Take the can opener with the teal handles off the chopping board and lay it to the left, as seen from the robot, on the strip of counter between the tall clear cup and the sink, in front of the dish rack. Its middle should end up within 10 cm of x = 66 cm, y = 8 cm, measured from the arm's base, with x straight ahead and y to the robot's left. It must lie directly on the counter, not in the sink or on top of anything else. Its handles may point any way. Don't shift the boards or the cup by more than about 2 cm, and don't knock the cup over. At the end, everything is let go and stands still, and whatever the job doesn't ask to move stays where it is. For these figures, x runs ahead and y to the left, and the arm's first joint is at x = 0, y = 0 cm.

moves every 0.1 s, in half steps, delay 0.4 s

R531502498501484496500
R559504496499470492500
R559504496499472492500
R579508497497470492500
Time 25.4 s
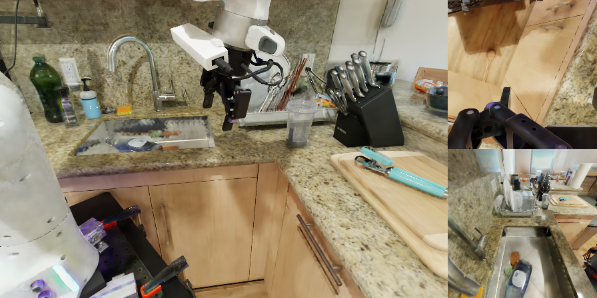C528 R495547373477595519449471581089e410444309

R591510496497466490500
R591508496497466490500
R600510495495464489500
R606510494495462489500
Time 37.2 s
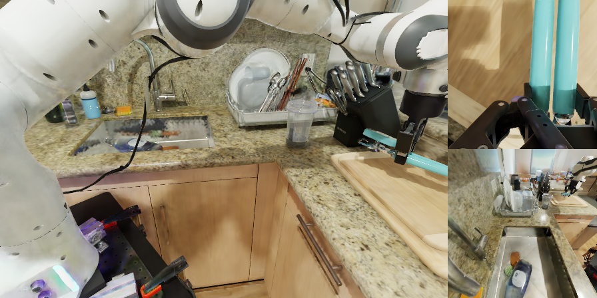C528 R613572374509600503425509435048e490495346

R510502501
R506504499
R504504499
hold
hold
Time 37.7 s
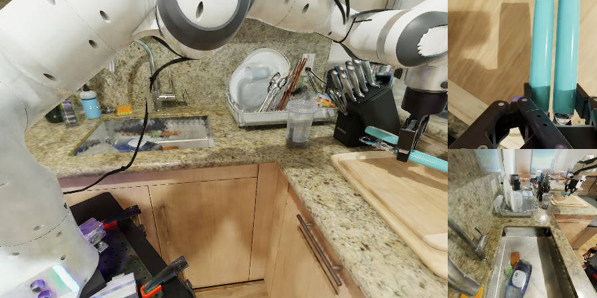C528 R615571374511599503425510435048e490495346

hold
hold
hold
hold
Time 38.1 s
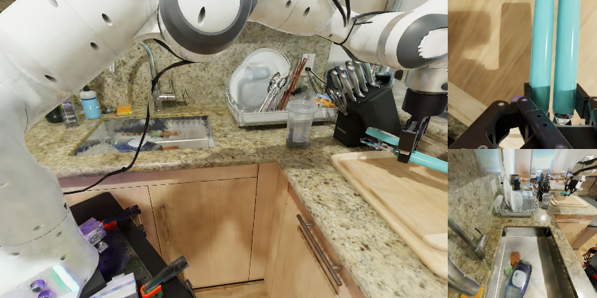C528 R615572374511599503425510435048e490497346

hold
R478486515500516500490
R456472528500530500490
R456472528500526500490
R437460532498526500490
R425454530498528500490
R413448531498532500490
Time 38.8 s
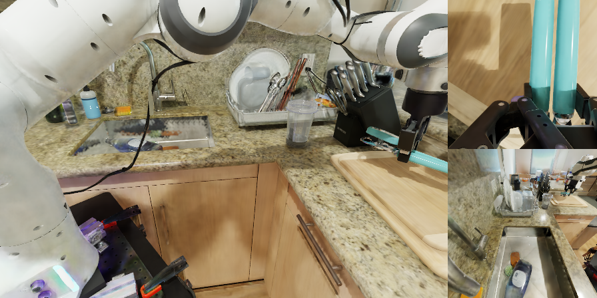C528 R615571375511599503422511438048e490496347

R425458518498524502490
R419458517498524502490
R417458517500528502490
R410456522500532500490
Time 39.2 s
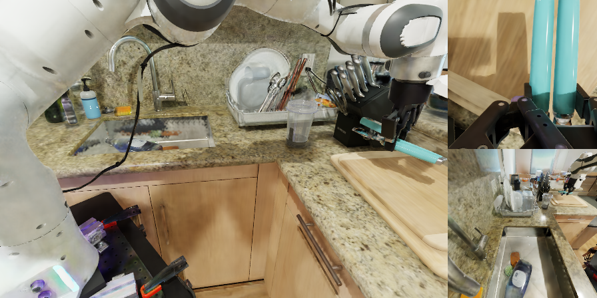C528 R610567382512599501414511449048e486489350

R425466516500524500490
R421464520500524500490
R418464521500526500490
R412460524500530500490
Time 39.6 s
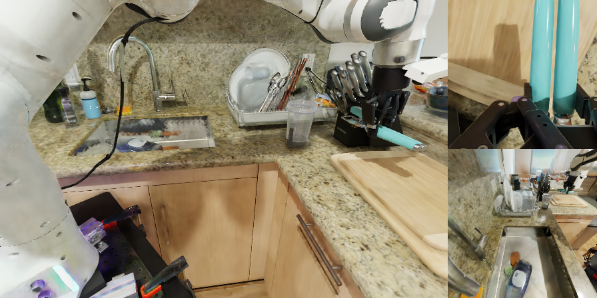C528 R601560387512599499408510461048e479480353

R427468516500524500490
R423466520500524500490
R417466519500528500490
R408464524500532500490
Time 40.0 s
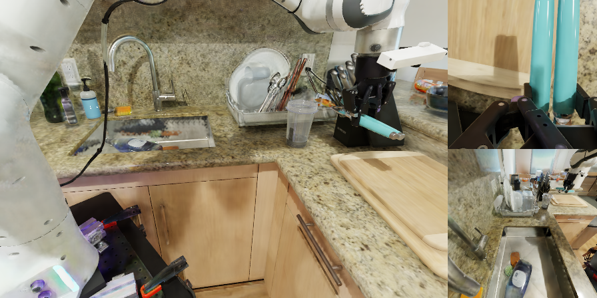C528 R592555393511599498404510474048e472473355

R423472516500524500490
R417472519500524502490
R413474518500526502490
R404472523500530502490
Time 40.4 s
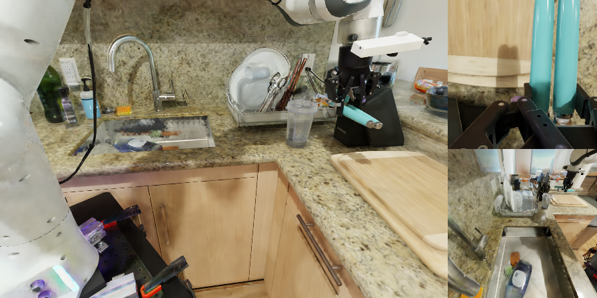C528 R584551399511599496401511487048e466468356

R419478513500522502490
R413478515499524504490
R409480514497528504490
R400480521497532504490
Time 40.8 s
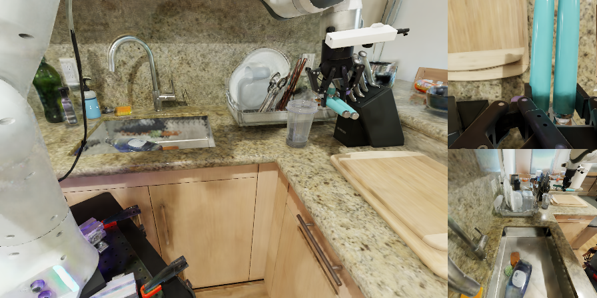C528 R575547406512599495401512500048e460463357

R418484513497524504490
R415486515499524504490
R411490514499526504490
R403492519499530504490
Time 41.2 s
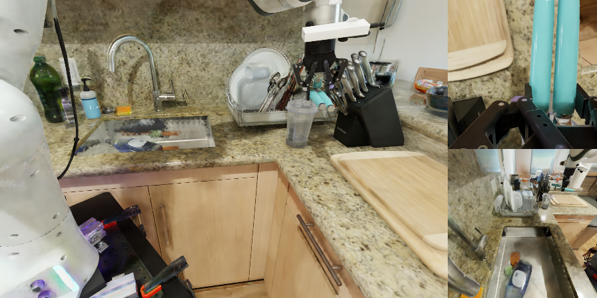C528 R566544412512599494402512513048e455460357

R418492511497522504490
R415496515497524504490
R413498517497528504490
R404502521499530504490
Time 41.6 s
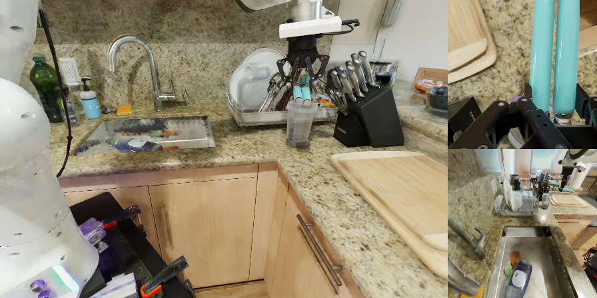C528 R556542418511599493404512526048e450458357

R422502512499522504490
R420506511497524504490
R416512513497526504490
R407516520497530504490
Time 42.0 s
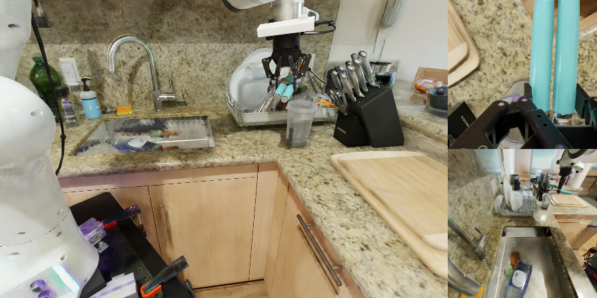C528 R547542425509599491409512539048e446456358

R422512512497522504490
R424524512499524504490
R426536510499526504490
R421550514499530504490
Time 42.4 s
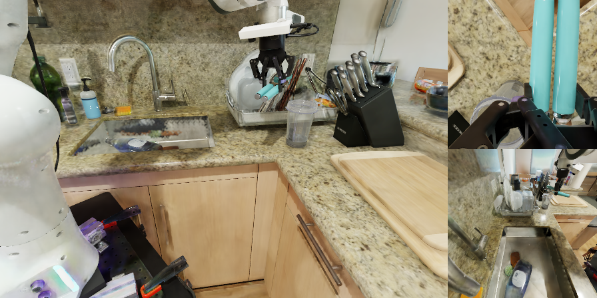C528 R537544431508599490415512551048e443455359

R436538508500522502490
R448552509502524500490
R460568509502526500490
R463584507502530500490
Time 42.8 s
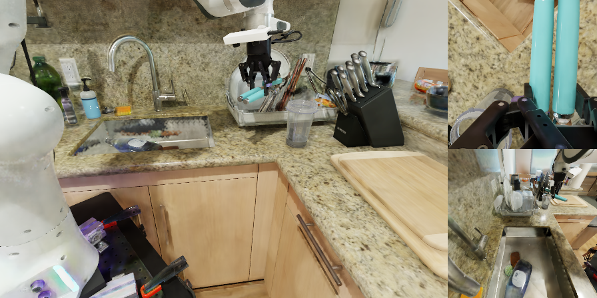C528 R528549435506599488422512562048e441455360

R469570506502522502490
R475576505504524503490
R479580503504528503490
R482592500504532503490
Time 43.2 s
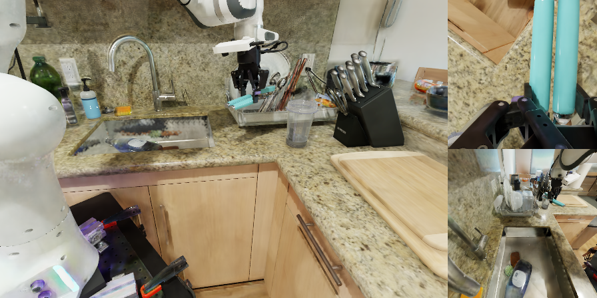C528 R521556438505599487431513571048e440456362

R484572498504524503490
R486576498504518503490
R488576498504516503490
R488576496504514503490
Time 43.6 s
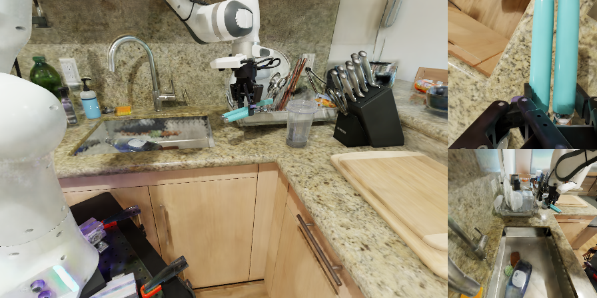C528 R519567439503599486441513579048e441458366

R488572496504514503490
R488562496504510503490
R488550496504506503490
R488540496504504503490
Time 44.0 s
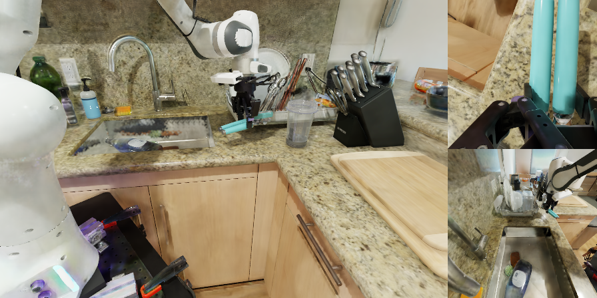C528 R519579439502599486448513585048e442462370

R489532494503504504490
R489526494503504504490
R489520494503502504490
R491520495504502503490
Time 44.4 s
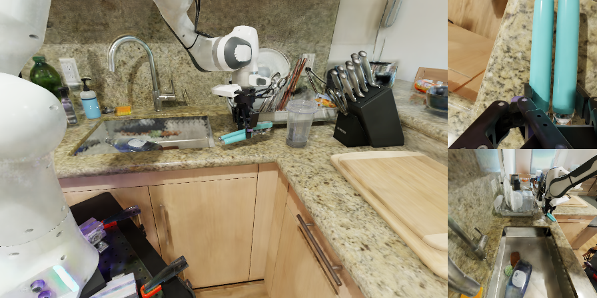C528 R519588439502599486451513586048e444465373

R491520495506502503490
R491522495506502503490
R489518492503502504490
R489514492503502504490
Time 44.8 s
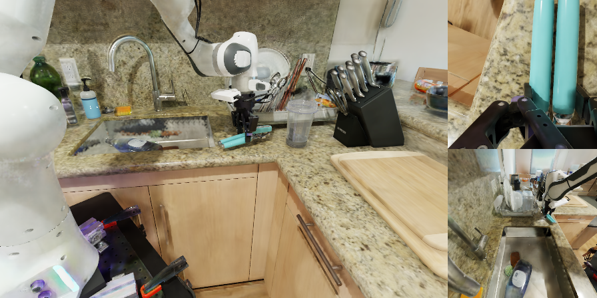C528 R519591439502599485452514586048e444467375

R489508492503502504490
R491506495503502504490
R491504495503502504490
R491504495503502504490
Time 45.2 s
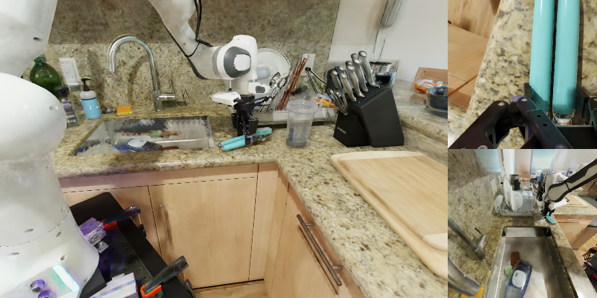C528 R519594439502599486452514587048e445468375

R491504495
R493502495
R495500495
R495498495
